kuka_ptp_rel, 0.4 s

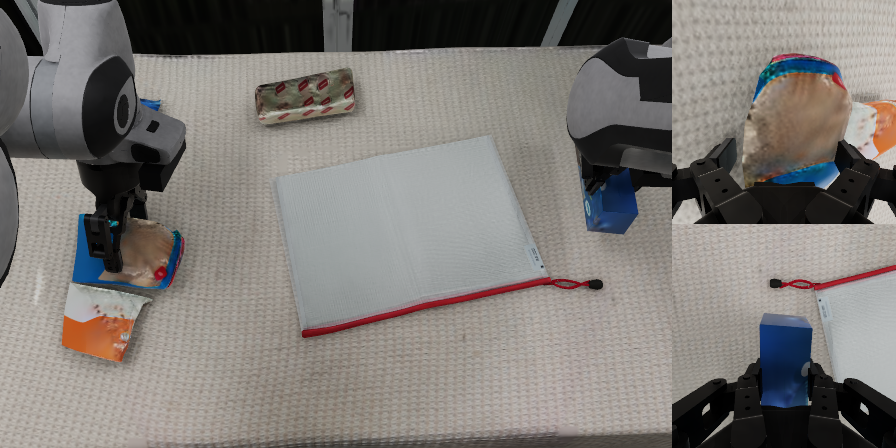R joints 58 0 -68 -144 0 144 126, 450 -335 129, -1 1 -100, 3 100 1, 34. L joints -7 22 8 -131 1 127 53, 419 268 28, -42 6 -91, -90 13 42, 85. Camera 82 -1 824, 41 0 -91, -1 -100 0

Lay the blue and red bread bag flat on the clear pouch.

R: PTP_REL {A1 0.40, A2 -0.10, A3 -0.35, A4 -0.05, A5 -0.34, A6 0.02, A7 0.29}
R: GRIP(0.1)
L: GRIP(84.9)
